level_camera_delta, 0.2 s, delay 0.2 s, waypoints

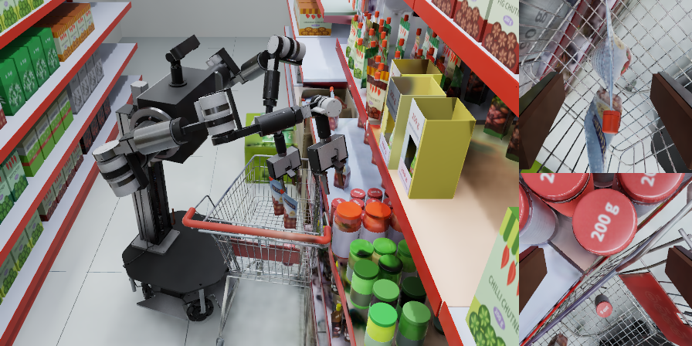R 254 936 1287, 22 95 -24, -74 0 -67, 65. L 128 1192 1645, 20 98 1, -82 17 -55, 48. Camera 1090, 0 56 83, 100 0 0

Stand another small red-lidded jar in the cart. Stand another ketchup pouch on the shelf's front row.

R511546490500500500501 L504557507500501500494
